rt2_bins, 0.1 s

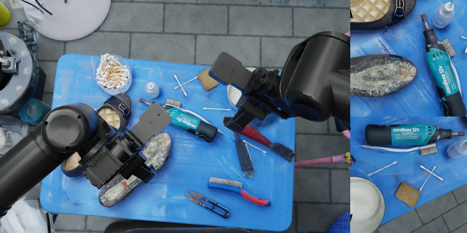R 361 -158 138, 14 21 -97, 84 -55 0, 94. L 265 85 126, 14 -8 -99, -76 -65 -6, 94. Camera 171 -3 1089, 17 -1 -98, -7 -100 0

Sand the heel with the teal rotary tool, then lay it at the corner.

0 125 128 126 129 127 132 0 125 126 126 131 131 126 0
